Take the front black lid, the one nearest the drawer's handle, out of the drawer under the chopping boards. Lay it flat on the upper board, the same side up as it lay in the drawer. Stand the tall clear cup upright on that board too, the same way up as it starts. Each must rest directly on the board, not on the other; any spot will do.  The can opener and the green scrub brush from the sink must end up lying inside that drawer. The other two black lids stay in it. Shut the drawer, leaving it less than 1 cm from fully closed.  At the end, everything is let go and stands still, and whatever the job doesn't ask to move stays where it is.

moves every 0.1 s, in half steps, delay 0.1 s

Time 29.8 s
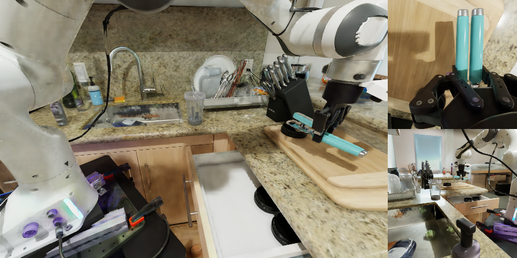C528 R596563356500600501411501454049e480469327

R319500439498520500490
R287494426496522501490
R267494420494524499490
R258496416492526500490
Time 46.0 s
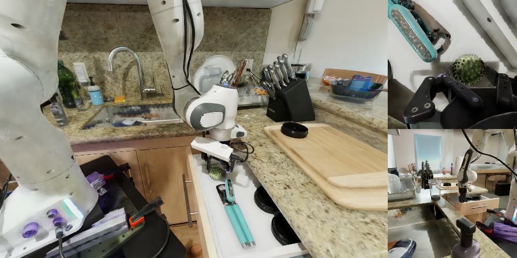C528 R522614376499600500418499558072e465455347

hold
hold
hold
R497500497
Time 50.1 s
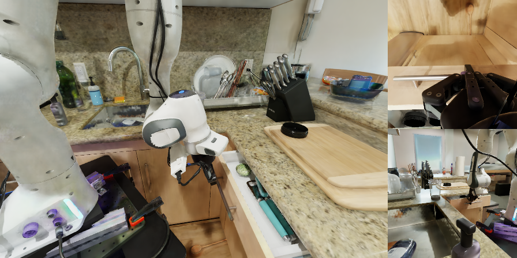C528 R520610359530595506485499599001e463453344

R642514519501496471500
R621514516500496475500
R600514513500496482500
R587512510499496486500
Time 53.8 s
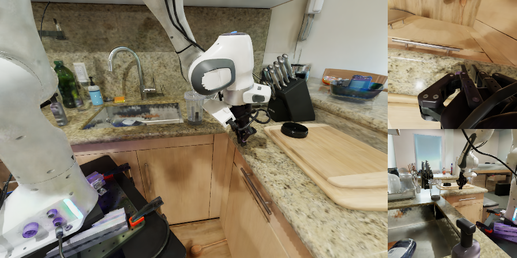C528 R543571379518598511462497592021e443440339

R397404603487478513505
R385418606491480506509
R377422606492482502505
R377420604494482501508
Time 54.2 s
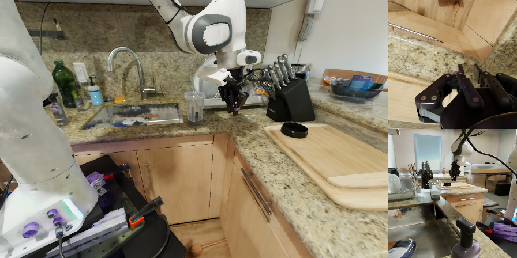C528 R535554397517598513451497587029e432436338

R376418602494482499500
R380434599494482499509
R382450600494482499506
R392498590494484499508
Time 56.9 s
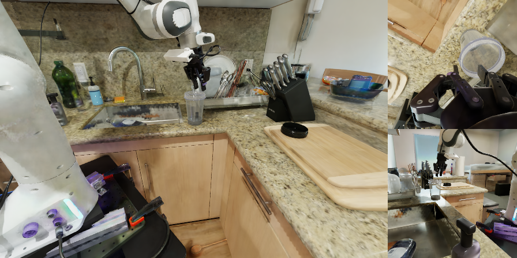C528 R507541432520596518432500573044e421434339

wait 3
R499520496
R500538492500502500500
R503558495
R508574500
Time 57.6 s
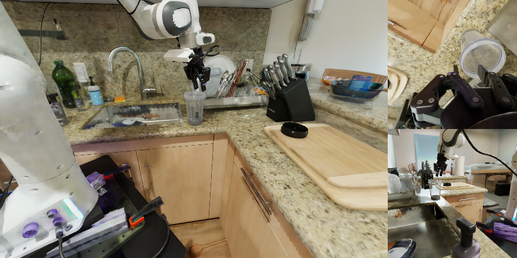C528 R507543431519597517432501574044e422434339

R513572509
R513564513
R511544512
R509528510
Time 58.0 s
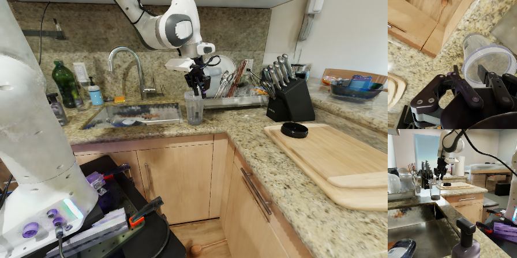C528 R507551431519597516432501574044e425435342

R508516508
R508510506
R508510506503502497460
R508510506503502497460
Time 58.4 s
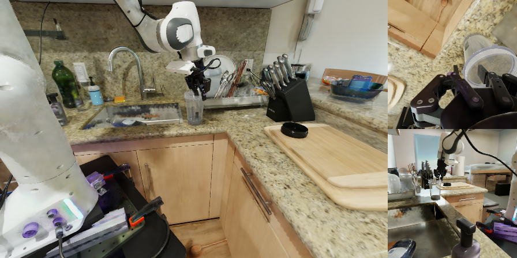C528 R508552431519597517432501574043e426435343

R505512505503500497460
R503512503502500500469
R500508500502500500479
R500504498500500500489
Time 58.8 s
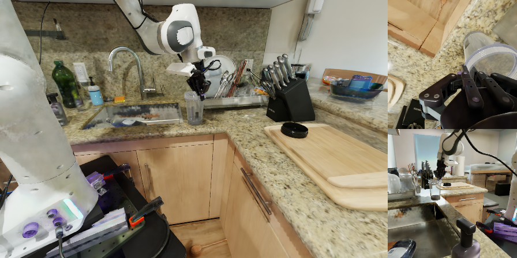C528 R509553432520596518433500574011e427436343

R499504496500500500491
R497504497500500500491
R497490497500500500491
R497476497
R497436497
R497398497
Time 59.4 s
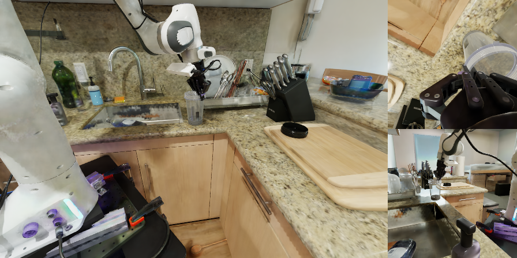C528 R509553433521596518433500574009e426435343

R497378495
R495366497
R494386499
R492410500
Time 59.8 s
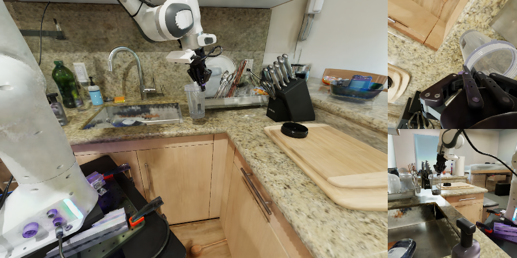C528 R510539432522596518434502575009e421434339

R490442502
R490462502499496504492
R491474504499496506492
R493476506501496506492
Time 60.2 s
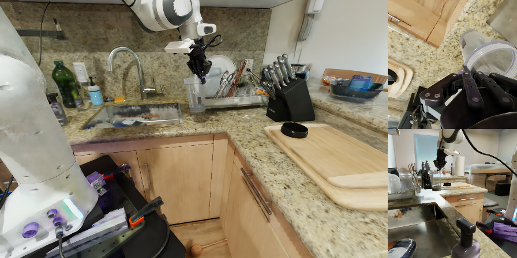C528 R509534431523596517434502575009e419433337

R493474506501496504492
R494474508501494504492
R495476505
R495480505
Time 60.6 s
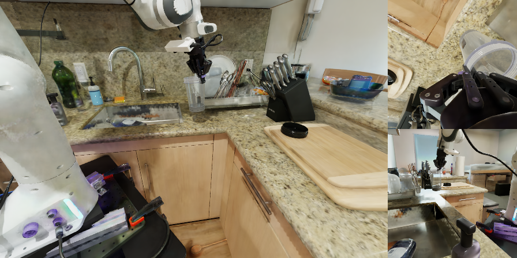C528 R509533432521596517433501575009e419433337

R496488501
R496496501
hold
R498504499
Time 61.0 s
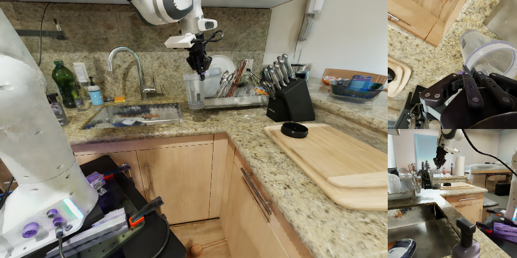C528 R509531432520596518432500574009e418433337

R500504498
R500504498
R500504498
R500504498
R500504498
R500504498
R500504500
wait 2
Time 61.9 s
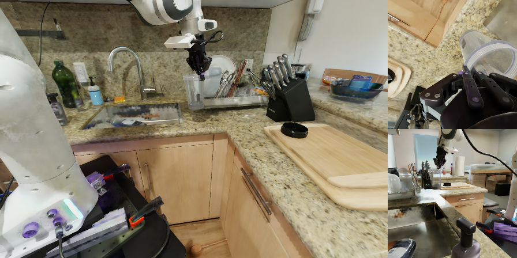C528 R508531432520596518432500574009e418433336

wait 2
R519500491500504500492
R534500479500506500492
R579500450500512500492
R617500429500516500492
R651500410500520500492
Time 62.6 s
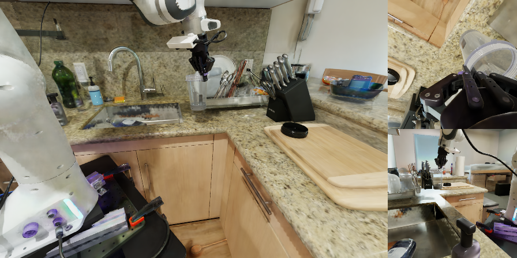C528 R515531426521596517436500577009e420434336

R672500403500522498492
R679500406500522500492
R679502408500522500492
R678502410500520500492
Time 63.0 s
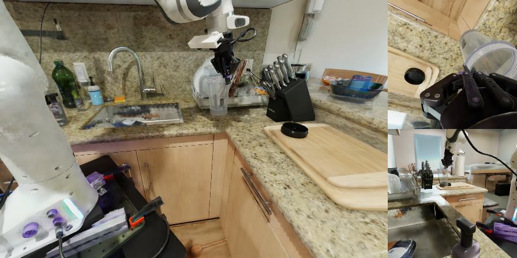C528 R536531411523596515445501583009e426434337

R675502409500520502492
R675502407499522502492
R675502405499522504492
R674502403499522504492
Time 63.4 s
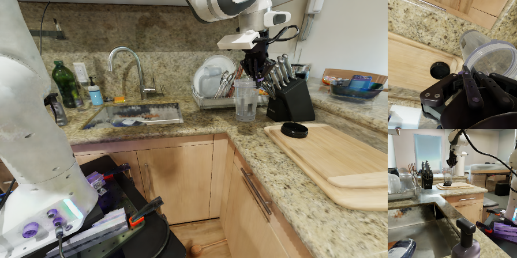C528 R560531394526596512455501589009e438438339

R674502401501522504492
R675504398500522502492
R677504396500520502492
R679504395499520502492
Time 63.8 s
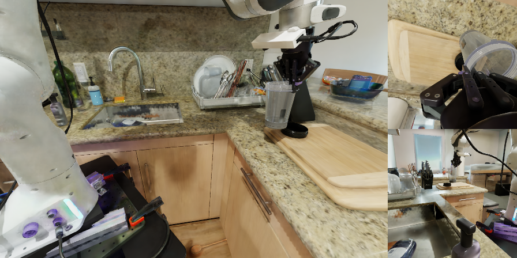C528 R585531375527596509467501595009e454446341

R680504393499522502492
R668516404500520502492
R657528415500520502492
R620554442500512502492
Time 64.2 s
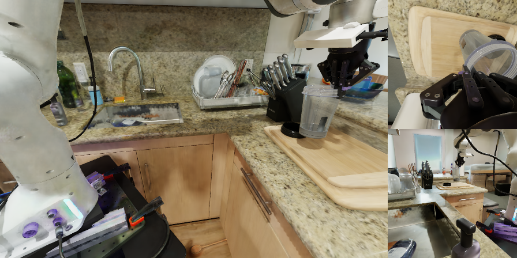C528 R604531360527596506477501597009e467456341

R588574464500508502492
R556572486
R536558497
R527538500
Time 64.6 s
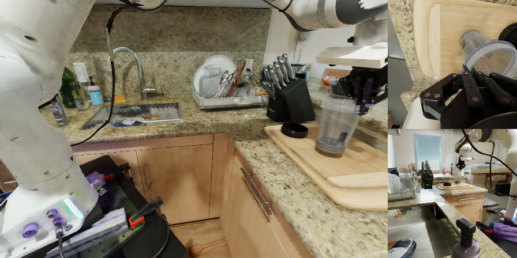C528 R614541354526597504481501598009e477467340

R522526499
R520516497
R518514496
R518514496503500497528
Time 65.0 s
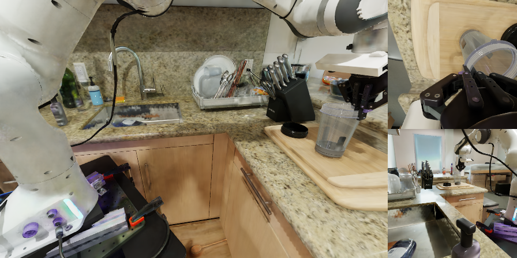C528 R615544355526597504481501598009e479469341

R518512496501500498528
R516512496501500498527
R516512496502502500517
R511496495502502500508
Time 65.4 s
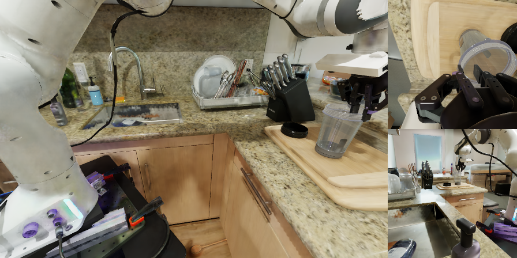C528 R615544355526597504481501598032e479469341

R505480495
R483444490502502500513
R457414486502502500513
R425408481502502501540
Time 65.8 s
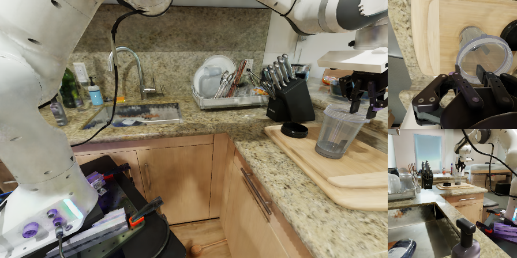C528 R617538355529596505481501598048e477467340

R396418478501500506531
R394448478500500508540
R403472482498500509532
R427496487498500507523
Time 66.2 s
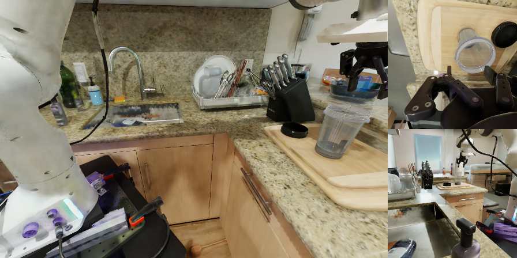C528 R609527353529595506481499598071e471459339

R448508488495500505514
R464512488495500503500
R474512488
R481510488
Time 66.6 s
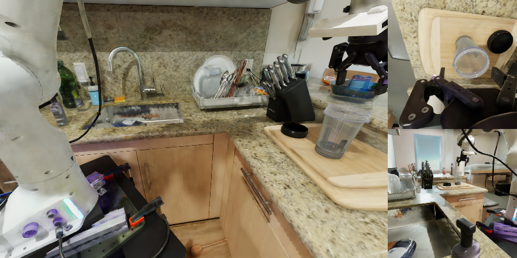C528 R603526353527596507481498598089e466454338

R483506490
R486504491
R491500496
R495498497
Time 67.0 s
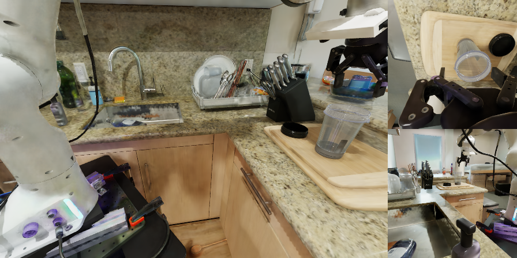C528 R602527352527596505481500598089e465453338

hold
hold
hold
R504502501
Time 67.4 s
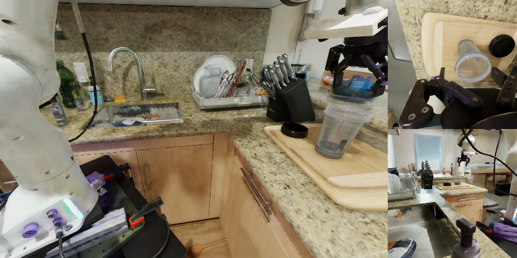C528 R601527351527596505481501598089e464452338

R504502501
R504502501
R504502501
R504502501
R504502501
R504502501
R504502501
R504502501
R504502501
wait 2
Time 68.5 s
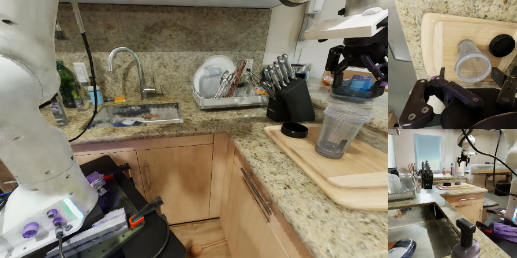C528 R601527351527596505481501598089e464452338

hold
hold
hold
hold
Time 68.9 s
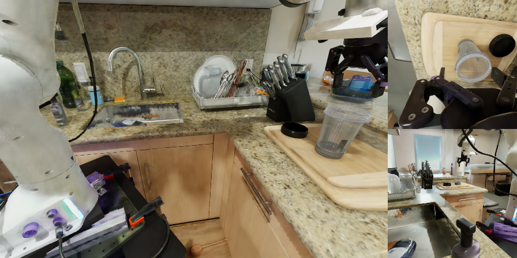C528 R601527351527596505481501598089e464452338

done
